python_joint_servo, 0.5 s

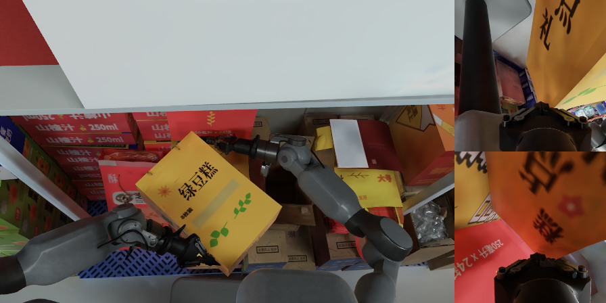R joints -6 62 -39 68 -89 25 31, 603 149 -20, 22 97 -12, -70 24 68, 0. L joints 109 17 -53 -129 143 19 -42, 217 67 -23, -20 -78 -59, 85 -43 29, 0. Camera 33 57 1077, 43 0 -90, 4 -100 2
right.servo_j([-0.097, 1.078, -0.678, 1.185, -1.545, 0.428, 0.539])
right.gripper.move(0.000)
left.servo_j([1.900, 0.296, -0.926, -2.254, 2.500, 0.331, -0.739])
left.gripper.move(0.000)

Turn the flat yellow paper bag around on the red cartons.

right.servo_j([-0.083, 1.082, -0.683, 1.150, -1.553, 0.440, 0.586])
left.servo_j([1.876, 0.245, -0.903, -2.271, 2.526, 0.322, -0.756])
